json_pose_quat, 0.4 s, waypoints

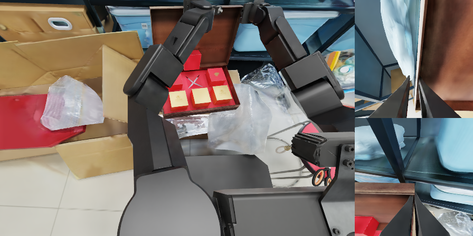R 741 -107 657, 87 19 -46, 17 -98 -9, 3. L 712 141 694, 90 29 -32, -34 0 -94, 17. Camera 69 194 1091, 38 -2 -93, -2 -100 2
{"right": {"position": [0.741, -0.107, 0.657], "rotation": [0.083, -0.852, -0.051, -0.515], "gripper": 0.003}, "left": {"position": [0.712, 0.141, 0.694], "rotation": [0.489, -0.632, 0.511, -0.316], "gripper": 0.017}}

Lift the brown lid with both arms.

{"right": {"rotation": [0.085, -0.849, -0.049, -0.520], "gripper": 0.000}, "left": {"position": [0.713, 0.144, 0.693], "rotation": [0.493, -0.634, 0.513, -0.304], "gripper": 0.036}}
